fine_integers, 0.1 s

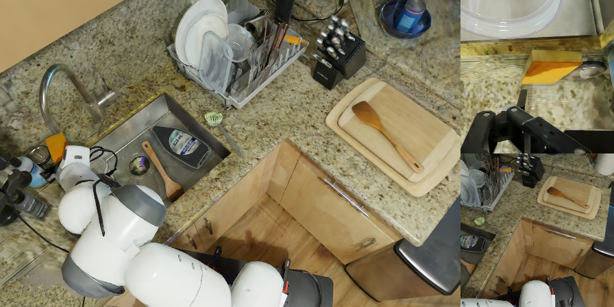R 375 687 65, 44 70 -57, -82 57 7, 88. Camera 1 32 1081, 44 8 -90, 18 -98 0
37514,68719,6539,-9948,20075,6139,8840

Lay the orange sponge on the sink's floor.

38617,69072,5875,-9891,19755,6060,8828
